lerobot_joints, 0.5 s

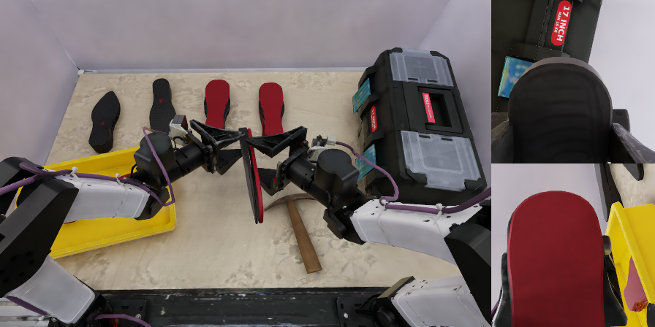R joints 32 88 27 50 -11 96, 315 -30 166, 71 67 -20, -24 -3 -97, 90. L joints -29 102 36 58 21 -97, 349 6 164, 63 -76 -13, 22 2 97, 51. Camera 0 -7 694, 49 -1 -87, -1 -100 0
{"right_j1.pos": 32.0, "right_j2.pos": 88.1, "right_j3.pos": 26.7, "right_j4.pos": 50.3, "right_j5.pos": -11.4, "right_j6.pos": 96.0, "right_grip.pos": 99, "left_j1.pos": -28.7, "left_j2.pos": 101.5, "left_j3.pos": 36.2, "left_j4.pos": 57.6, "left_j5.pos": 21.3, "left_j6.pos": -96.9, "left_grip.pos": 57}

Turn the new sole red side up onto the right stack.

{"right_j1.pos": 32.6, "right_j2.pos": 88.6, "right_j3.pos": 27.0, "right_j4.pos": 51.9, "right_j5.pos": -10.8, "right_j6.pos": 95.8, "right_grip.pos": 100, "left_j1.pos": -28.8, "left_j2.pos": 101.4, "left_j3.pos": 36.4, "left_j4.pos": 56.8, "left_j5.pos": 21.1, "left_j6.pos": -96.6, "left_grip.pos": 13}
